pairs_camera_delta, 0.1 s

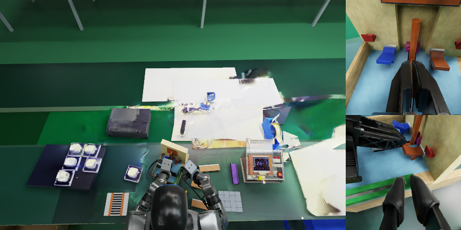R 52 303 1127, -68 -15 72, 62 -64 45, 9. L -14 272 1153, 28 -44 86, 95 25 -18, 2. Camera 1178, -1 -57 -82

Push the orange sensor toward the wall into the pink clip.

R: position x=+3 y=+7 z=+6 rotation rx=-1.2 ry=+1.0 rz=+0.0 grip=-1 | L: position x=+6 y=-12 z=+3 rotation rx=+1.5 ry=+0.5 rz=-0.4 grip=-1
